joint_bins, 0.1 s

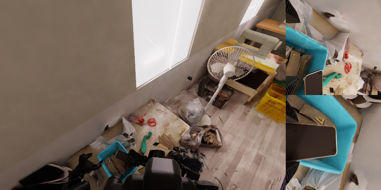R joints -25 -7 63 -116 -27 71 -2, 286 220 212, 23 69 -69, 95 -33 -1, 73. L joints 39 9 58 -140 7 41 -69, 260 436 309, 75 -31 -58, -38 -92 0, 94. Camera -62 69 1410, 66 4 -75, 6 -100 0

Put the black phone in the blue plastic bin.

127 129 129 129 128 128 128 87 128 128 128 128 128 128 128 255
